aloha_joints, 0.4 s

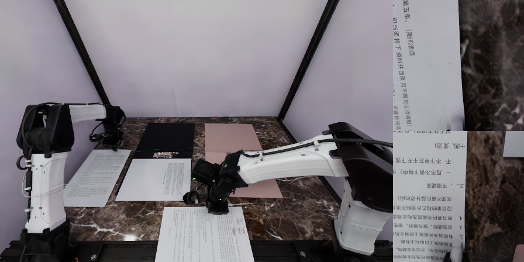R joints 69 111 70 -40 -3 -23, 144 -49 14, 1 17 -98, 100 0 1, 8. L joints 0 130 103 -59 -13 -88, 444 438 14, 2 22 -97, 100 -2 2, 8. Camera -87 1 582, 76 0 -64, 0 -100 -1
[-0.007, 2.266, 1.791, -1.036, -0.222, -1.543, 0.09, 1.201, 1.935, 1.230, -0.698, -0.053, -0.409, 0.09]

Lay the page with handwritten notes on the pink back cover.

[-0.010, 2.210, 1.807, -1.138, -0.257, -1.565, 0.00, 1.189, 1.888, 1.263, -0.796, -0.059, -0.421, 0.00]
